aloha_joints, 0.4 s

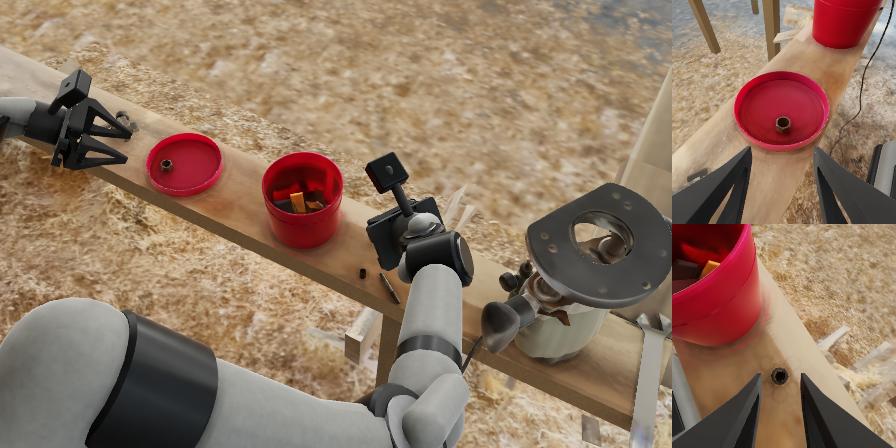R joints -32 36 -40 -73 20 15 -41, 559 -150 45, 35 61 -71, 86 -51 0, 30. L joints 4 37 9 -92 10 3 -69, 499 262 59, 44 -77 -47, -87 -50 1, 47. Camera -14 -384 921, 51 27 -82, 47 -88 0
[0.076, 0.653, 0.163, -1.602, 0.176, 0.049, -1.207, 0.53, -0.559, 0.630, -0.701, -1.279, 0.355, 0.262, -0.718, 0.33]

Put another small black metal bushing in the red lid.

[0.076, 0.653, 0.163, -1.602, 0.176, 0.049, -1.207, 0.54, -0.542, 0.585, -0.690, -1.224, 0.319, 0.236, -0.720, 0.34]
